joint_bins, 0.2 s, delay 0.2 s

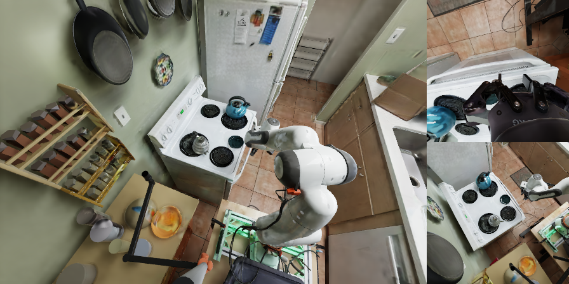R joints 19 8 -1 -137 12 149 -67, 487 172 125, 2 11 -99, -96 27 1, 56. Camera -166 261 1093, 55 18 -82, 31 -95 0

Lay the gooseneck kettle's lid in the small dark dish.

134 131 132 138 125 121 148 162
